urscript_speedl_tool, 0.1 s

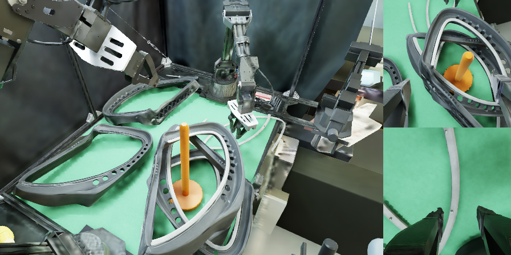R 173 645 660, 0 100 0, 36 0 -93, 28. L -98 237 406, 46 72 53, 76 0 -65, 74. Camera 723, 0 68 73, 100 -1 0

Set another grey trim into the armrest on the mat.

speedl(in_tool([0.002, 0.000, 0.010, 0.00, 0.00, 0.00]), a=5) # right
rq_move(160) # right
speedl(in_tool([0.000, 0.000, 0.000, 0.00, 0.00, 0.00]), a=5) # left
rq_move(1) # left
